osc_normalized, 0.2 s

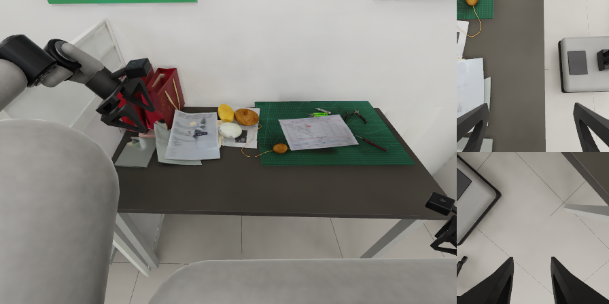R 299 -468 101, 20 18 -96, 67 -74 0, 34. L 504 262 351, -2 -57 -82, -100 3 0, 79. Base. Camera 62 58 678, 70 1 -71, 0 -100 -2

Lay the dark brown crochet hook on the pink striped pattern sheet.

[0.000, 0.000, 0.000, 0.000, 0.000, 0.000, 0.25, 0.000, 0.000, 0.000, 0.000, 0.000, 0.000, -0.74, 0.062, -0.015, 0.000]
